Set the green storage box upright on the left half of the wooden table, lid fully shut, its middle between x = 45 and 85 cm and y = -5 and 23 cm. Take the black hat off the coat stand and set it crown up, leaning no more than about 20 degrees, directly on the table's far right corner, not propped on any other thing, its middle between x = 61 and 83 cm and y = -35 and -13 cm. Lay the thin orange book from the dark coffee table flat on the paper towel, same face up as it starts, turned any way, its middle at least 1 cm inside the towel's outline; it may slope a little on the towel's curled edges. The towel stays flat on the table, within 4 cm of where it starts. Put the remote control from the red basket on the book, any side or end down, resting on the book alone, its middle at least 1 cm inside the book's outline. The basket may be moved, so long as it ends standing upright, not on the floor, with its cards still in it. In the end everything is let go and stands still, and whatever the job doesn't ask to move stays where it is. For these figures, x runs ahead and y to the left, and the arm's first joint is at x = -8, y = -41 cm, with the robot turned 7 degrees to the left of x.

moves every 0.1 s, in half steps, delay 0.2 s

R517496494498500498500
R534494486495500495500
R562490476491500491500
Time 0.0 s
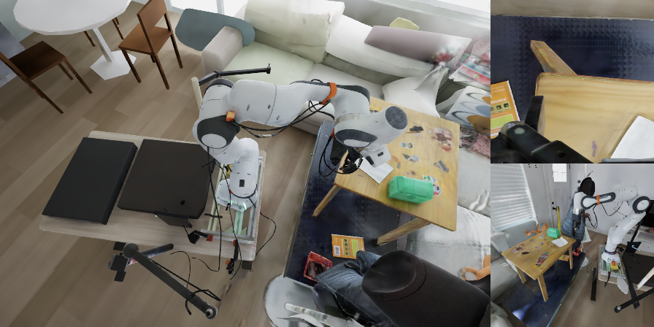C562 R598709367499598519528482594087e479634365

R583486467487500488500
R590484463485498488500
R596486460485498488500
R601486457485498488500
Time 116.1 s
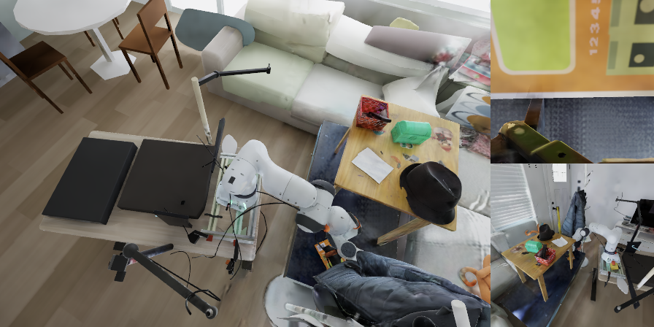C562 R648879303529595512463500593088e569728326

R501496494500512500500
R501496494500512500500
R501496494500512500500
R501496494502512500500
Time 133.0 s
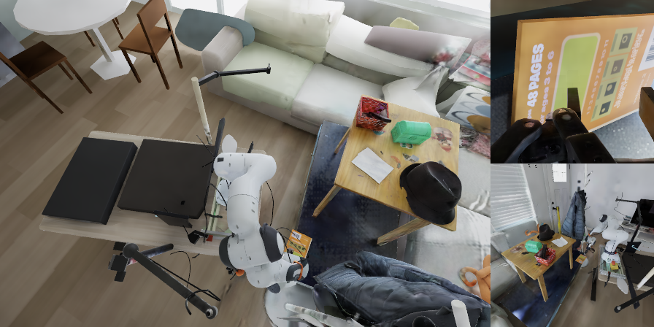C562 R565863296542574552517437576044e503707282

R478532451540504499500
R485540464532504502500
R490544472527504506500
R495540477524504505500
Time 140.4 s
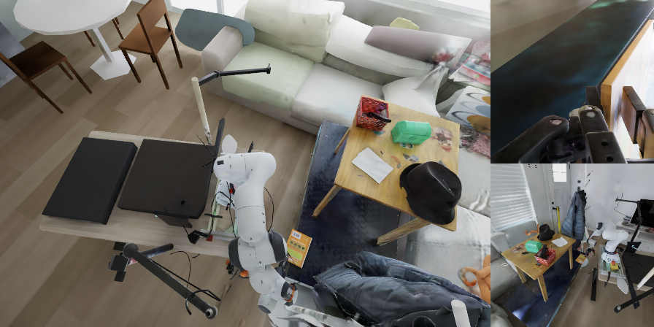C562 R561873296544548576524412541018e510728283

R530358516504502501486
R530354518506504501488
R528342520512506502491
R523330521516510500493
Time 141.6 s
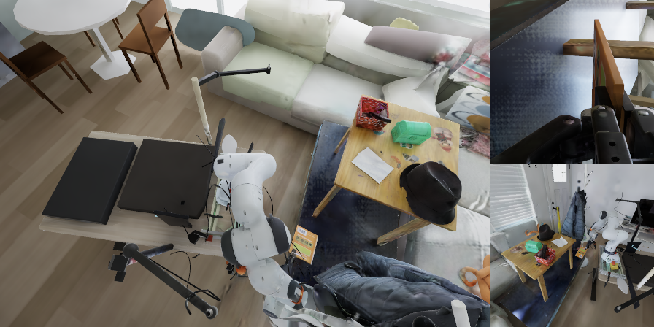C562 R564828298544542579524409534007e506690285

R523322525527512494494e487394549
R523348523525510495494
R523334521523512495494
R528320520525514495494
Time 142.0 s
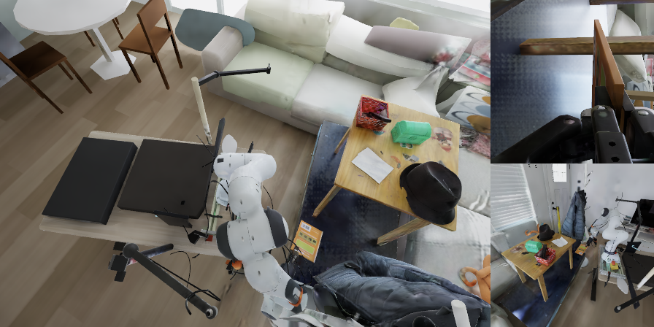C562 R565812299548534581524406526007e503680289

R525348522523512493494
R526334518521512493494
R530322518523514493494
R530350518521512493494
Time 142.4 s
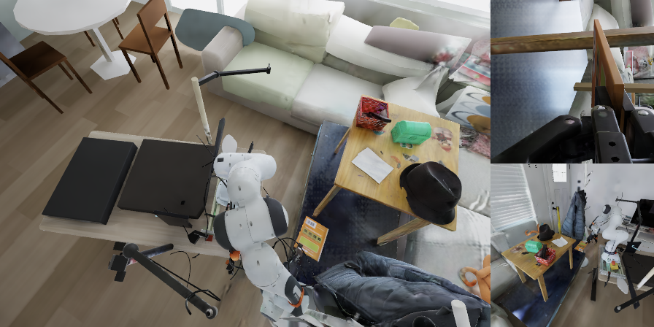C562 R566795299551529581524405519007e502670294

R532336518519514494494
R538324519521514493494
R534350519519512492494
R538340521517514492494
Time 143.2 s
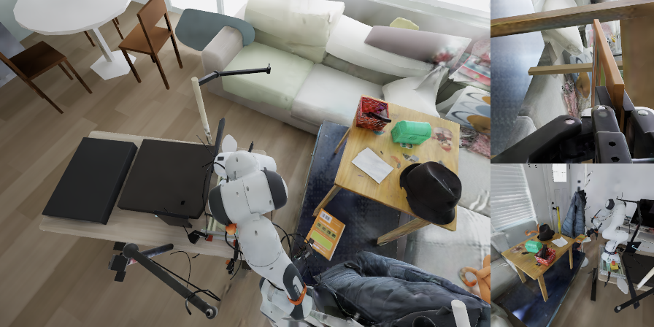C562 R572763299559519578522403507007e500653309

R544358532513512492494
R552352545511510493494
R561344557511510493494
R552368551511510493494
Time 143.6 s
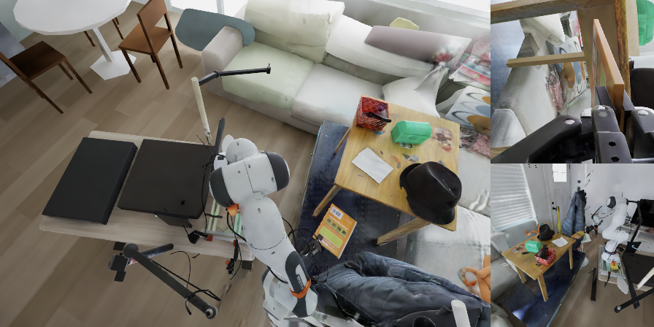C562 R577748300563516576521402503007e501645319

R561370569507508495494
R572368584505508495494
R561390573505506495494
R560402581
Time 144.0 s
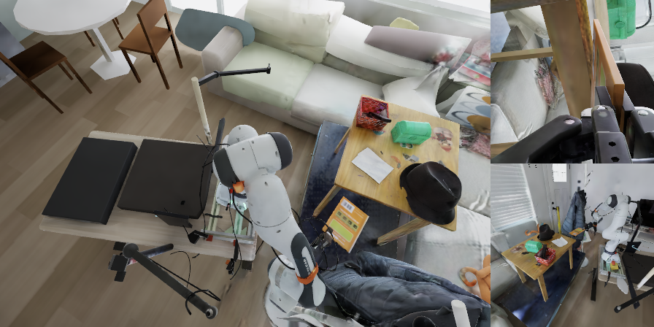C562 R584734305566515573520402502007e504639331

R558412582501504496494
R563414587501504496494
R553424576
R554430582501502496494
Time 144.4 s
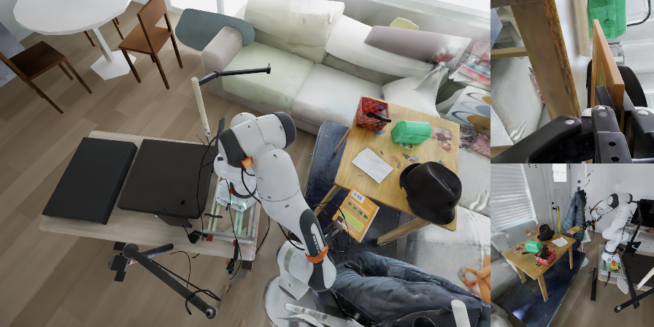C562 R592726313567517572521402503007e507635345

R557436584498504498494
R562436593498504498494
R552444580
R551448585496504499494
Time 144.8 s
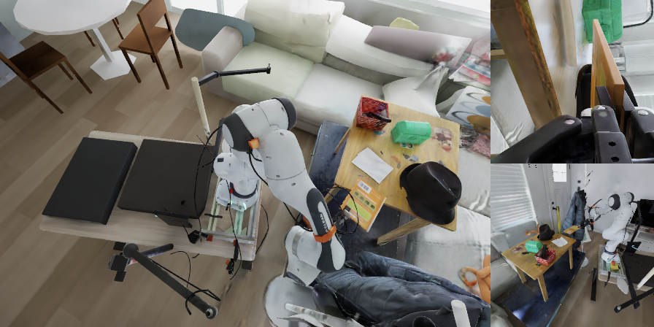C562 R599720322568519571521402506007e509633357

R553450588494504499494
R558452598494504499494
R549454587e480512606
R546458593496504499494e474516607
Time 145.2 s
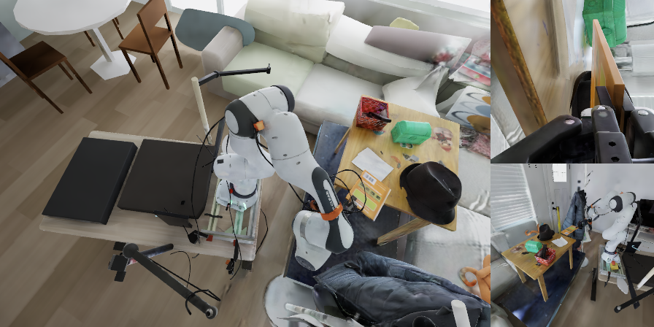C562 R606718332568523570523403510007e509633369

R546460595494506497494
R549458603494506497494
R540460590
R538464596496504499494
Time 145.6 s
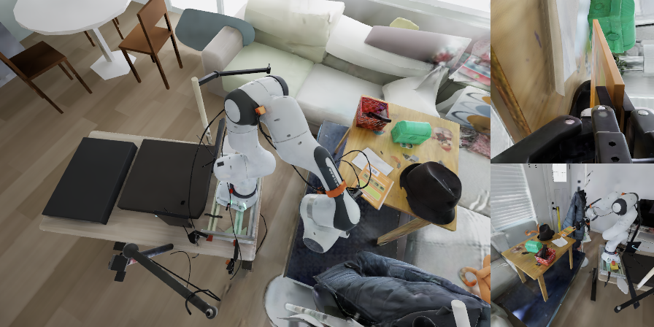C562 R612717342568529568526404515007e507634380

R537468600494504499494
R540470608494504499494
R532470595
R526472596496504499494e445536579
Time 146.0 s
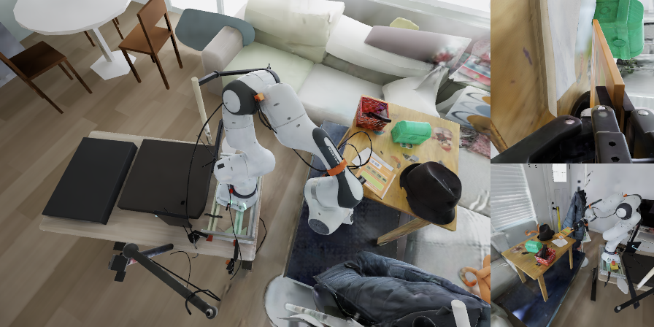C562 R618716353568534565528406520007e503637391

R522476590496506499494e444536571
R523476588498506498494
R519476585500504498494
R516476575501502496494
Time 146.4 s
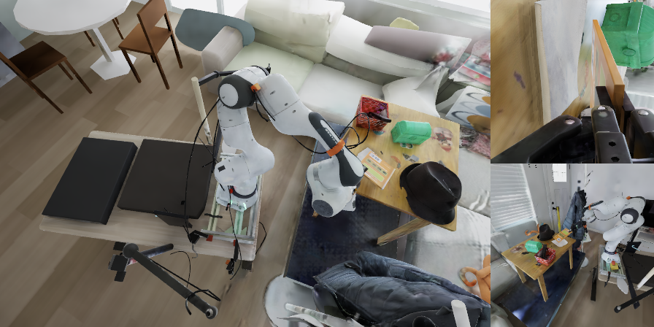C562 R621717363569540561531408525007e498641400

R512474560
R511474554504502497494
R511474552506502497494
R511474554507500495494
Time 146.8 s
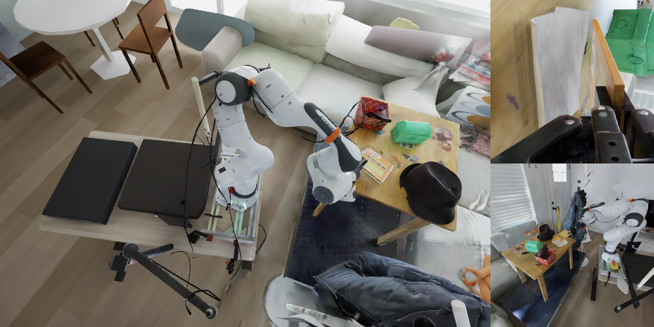C562 R623718369569544558533410529007e494644405

R511474556507500495494
R511474556507500495494
R511474556507500495494
R509474552509500495494e474514515
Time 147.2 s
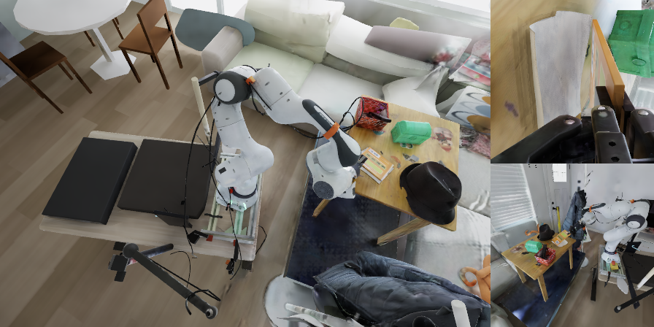C562 R624719372569545556534411530007e492645407

R508472545509500495494e476510511
R507472541511498495494
R507470539511498493494
R507470537511498493494
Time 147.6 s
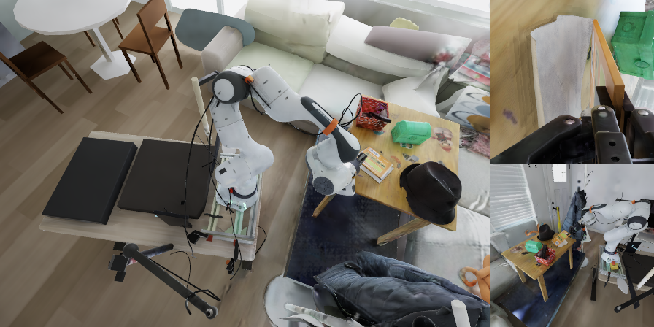C562 R624719374570547554535412531007e490646408

R507470537511498493494
R504474533509498495494
R501480524506496497494
R498486514
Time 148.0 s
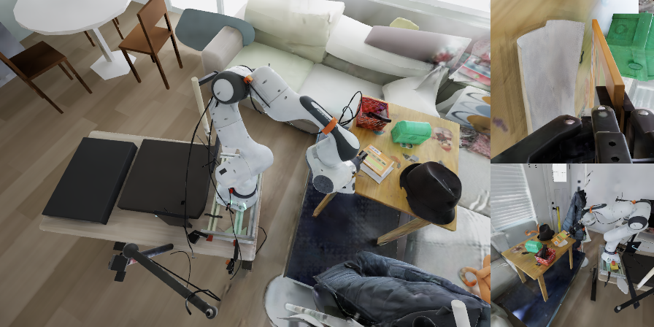C562 R625718376570545555534410528007e489646408

R499492504
hold
R501500496
R501500494
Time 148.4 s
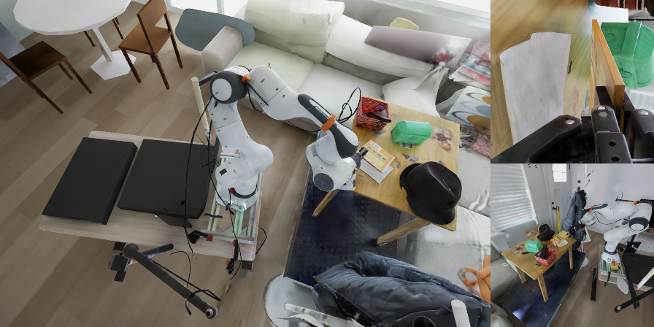C562 R625716379570543557533410527007e488647409

R501502494
R501502494
R501502496
hold
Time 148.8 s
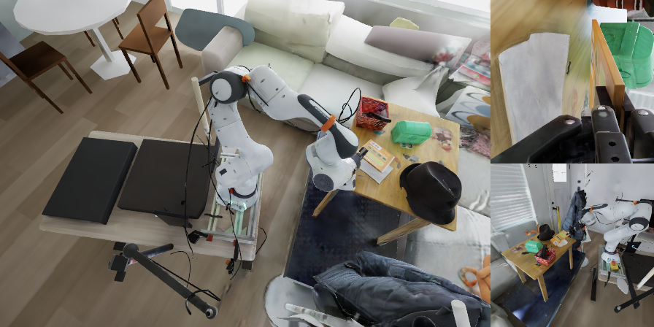C562 R625715379570542558533409527007e488647409

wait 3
R502514500
R506526501
R506538501
R508544501
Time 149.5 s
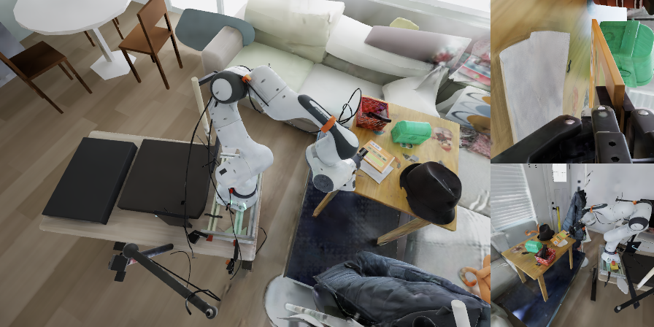C562 R625716378570542558533409526007e489647409

R506542499
R505538495e518482474
R503536492e516482474
R503536492
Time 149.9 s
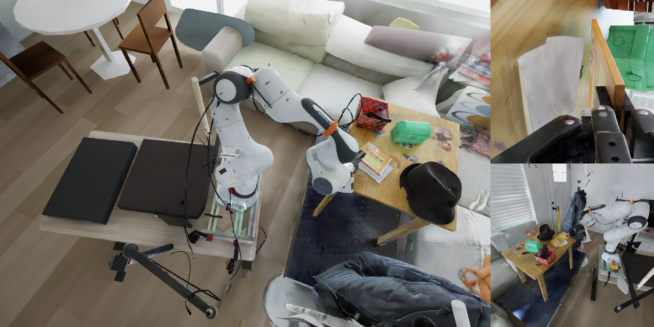C562 R625721379569542559533409526007e491645407

R501536494496500497514
R501538494
R499538492496502497505
R499540492496502499495
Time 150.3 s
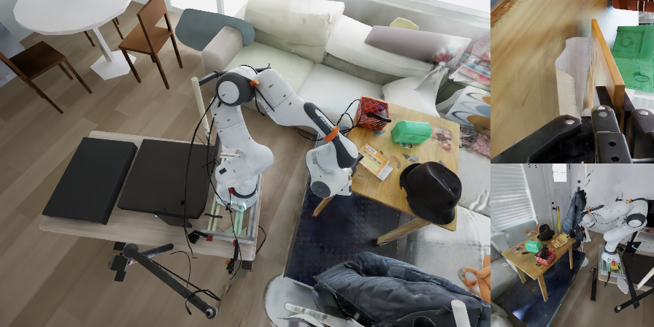C562 R624725378569541559533409525012e493643404

R501532492494502499491
R501530494494502499500
R501530494494502499500
R501530494494502501500
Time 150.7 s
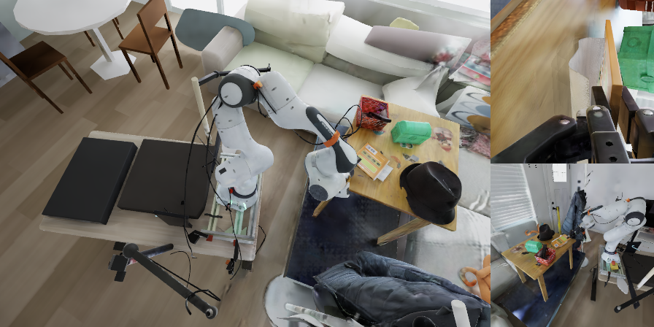C562 R623728377569541560532409525012e495642402

R499532494494502501513
R499532494494502501513e509488479
R499534494494502501511e509488477
R499528496
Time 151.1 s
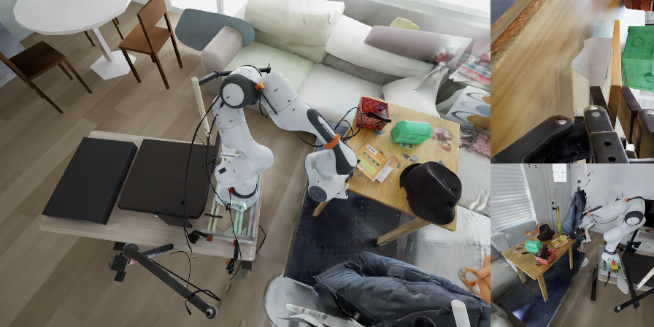C562 R623730377569541560532409525019e496641401

R500522498
R500518500
R502514500
R502512500
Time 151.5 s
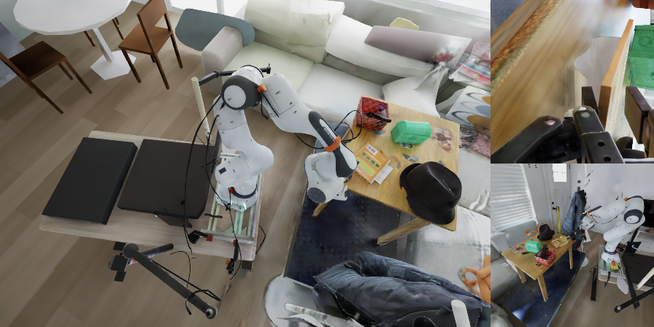C562 R623733376569541560532409525025e497640399

R502512500
R502512502
R499508504
R499506504
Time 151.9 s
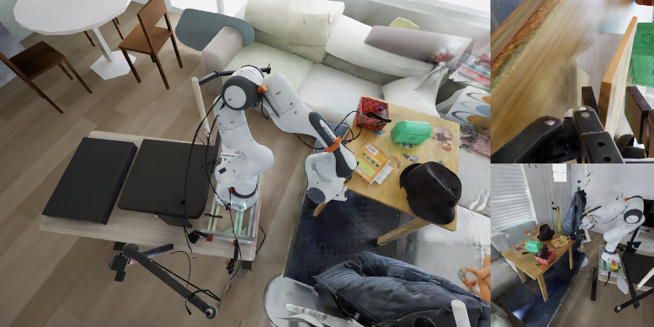C562 R623733376570542559532409526025e498640398

hold
hold
hold
hold
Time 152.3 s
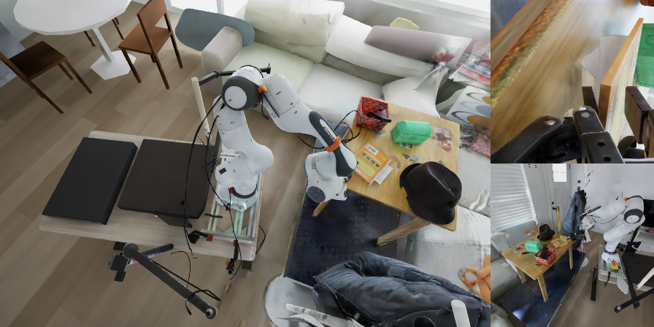C562 R623734376569543558533410527025e497640398

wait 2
R491498493
R482496485
R473494478500500498505
R464492471500500498505
R455486472
R449482473
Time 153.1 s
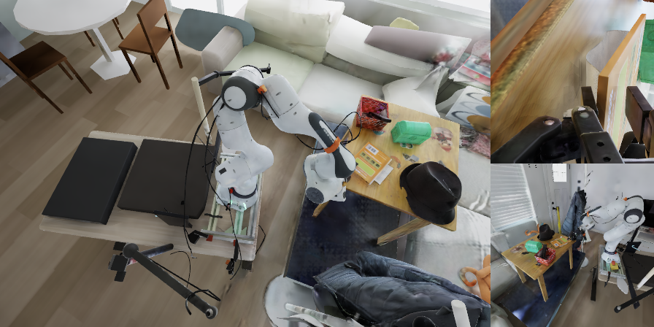C562 R622735374570542557533409527028e497640398

R445456473
R443434474500494502500e440528542
R443412476499496504516e429534551
R444400480499496506516
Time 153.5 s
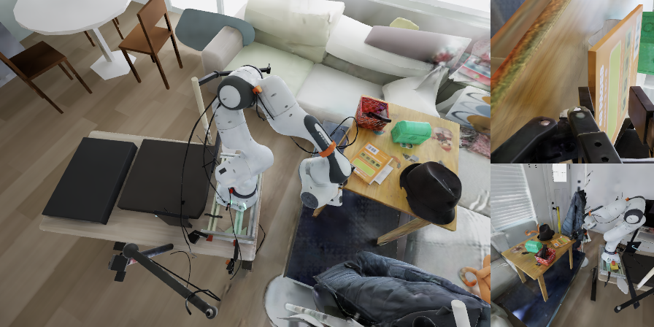C562 R617732369572541557531409526030e495641399

R449410489501496506524
R452424494501498506514
R464452499501498508511
R471476504501498508500
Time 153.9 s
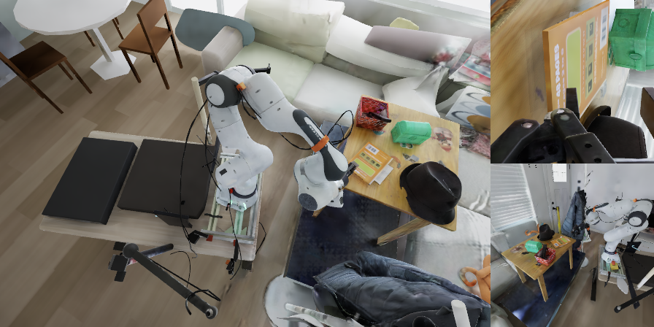C562 R613719364572540557530408527049e487644404

R477492507501496508500
R479498507503496508500
R479500507503496508500
R479500507503498508500
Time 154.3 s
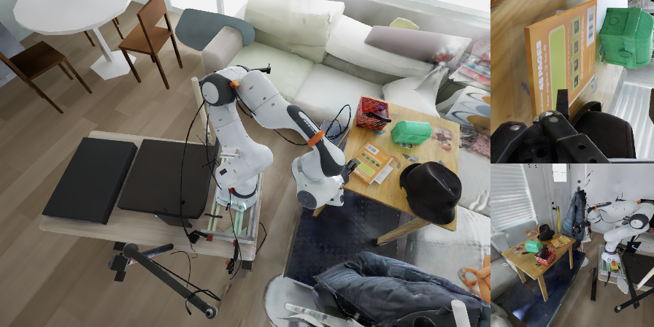C562 R611714363572540556529409528057e484646407

R483498504503498506500
R488498502
R494498501
hold
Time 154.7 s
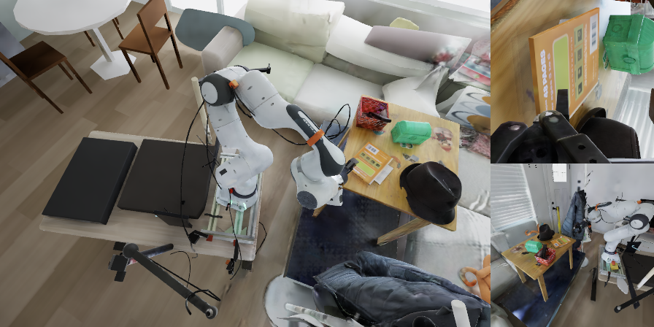C562 R609714364570542558532409527057e484647407

hold
hold
hold
hold
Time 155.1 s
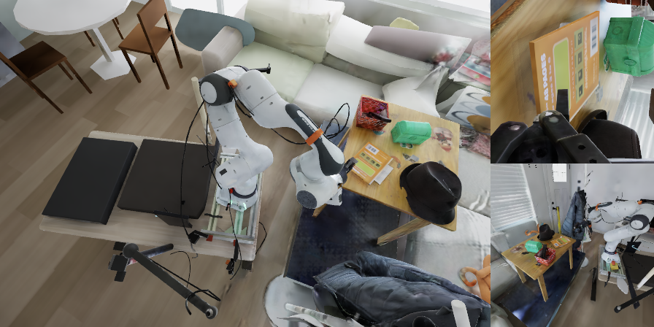C562 R608714364569542558533409527057e483647408

R502498500e500498498
R507492509502498502500e501494492
R513480522505494505500e498488482
R521466537511488510500e498480467
R533448553514484514500e499470449
R542436564518480518500e503458430
R549426571519478523500e510450411
R553420576523476527500e518442395
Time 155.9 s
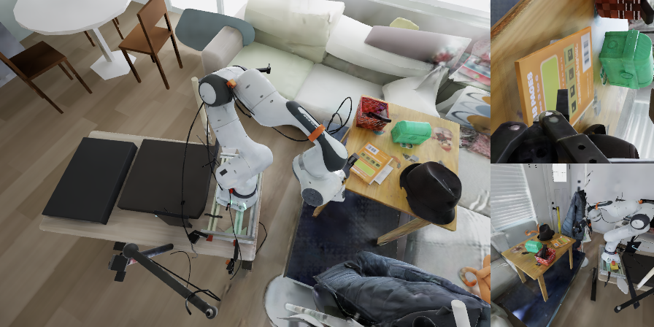C562 R609710370565543563536410525057e482646406

R556416576522474533500e532440383
R561416575521474537500e547440375
R565416569521474541500e562442369
R570420566518476545500e576446365
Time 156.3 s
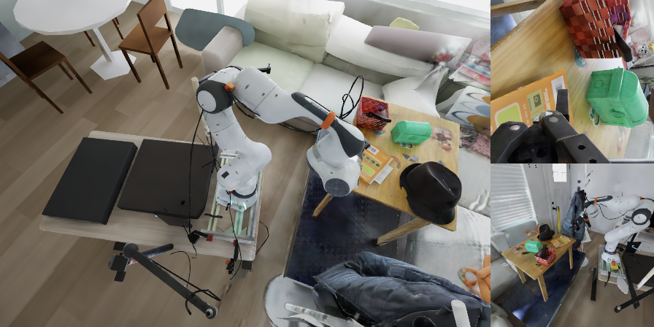C562 R613699381551546573546414521057e481641396

R575428560514478546500e593454365
R580436553510482550500e606462369
R586448550505486551500e621474379
R593460547501490555500e636484389
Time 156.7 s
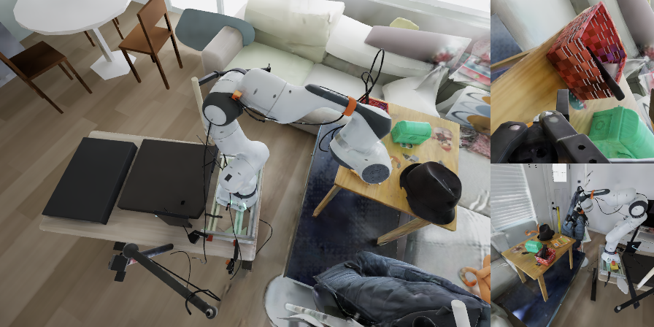C562 R619687391533550580562425522057e487635382

R599474543495492554500e648496401
R605488542491496553500e656508416
R612502541485500552500e665518431
R615518544481506552500e668530450
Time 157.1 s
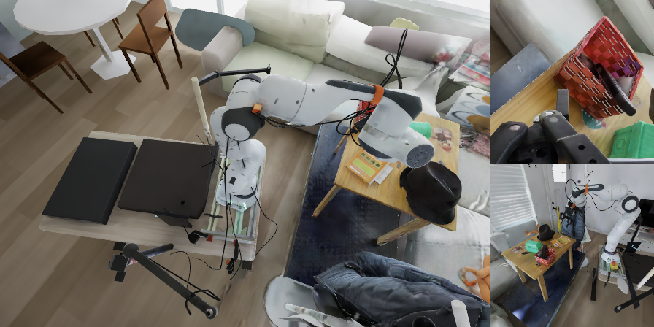C562 R628681397516558580579444525057e500633369

R617530546477510549500e666540466
R614538550474512545500e664550483
R612546553470516540500e658558499
R607554557469518536500e649564514
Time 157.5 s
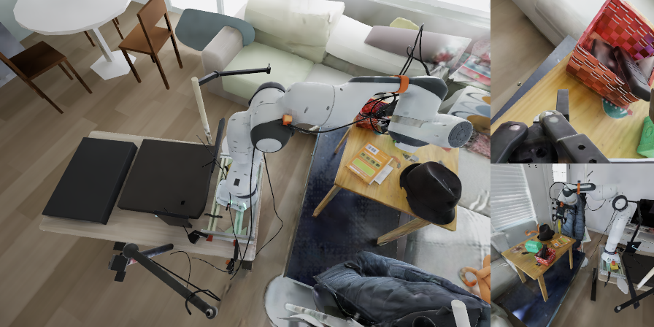C562 R640684402503570572592469526057e518635362

R603558560468518532500e640568527
R595560561468520526500e628572535
R589560562469520522500e618574540
R578558563469518518500e603572544
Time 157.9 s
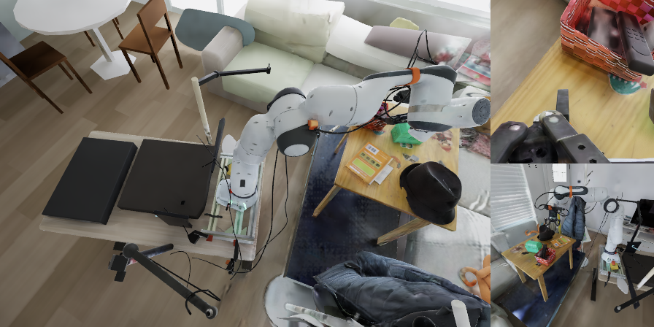C562 R652691408496581559598491519057e535641363

R569552560472516514500e591570544
R561546557477514509500e579566545
R552540551481512506500e565558541
R540534546485510504500e552550533
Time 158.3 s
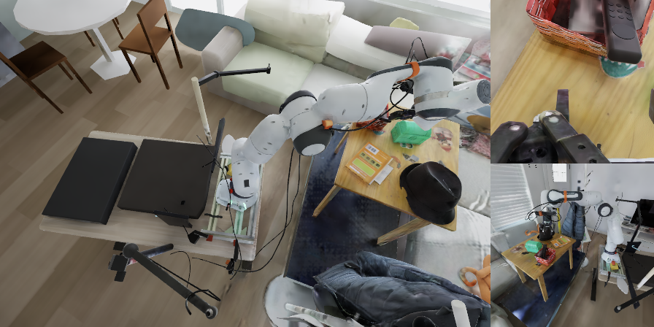C562 R661699414494589545600502509057e547648368

R531526536490506503500e541540526
R522518529e532532518
R517512524
R513510524
